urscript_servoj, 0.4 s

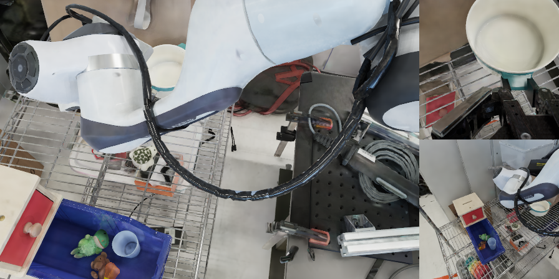R joints 9 60 -8 -65 -25 107 -54, 704 -83 103, -21 -52 -83, -93 36 1, 26. Camera 462 336 772, 10 -44 -89, -98 -22 0
servoj([0.1486, 1.0466, -0.1449, -1.1372, -0.4346, 1.8742, -0.9466])
rq_move(181)

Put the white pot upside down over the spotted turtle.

servoj([0.0332, 0.7867, -0.0474, -1.4093, -0.3305, 2.0703, -1.0068])
rq_move(255)
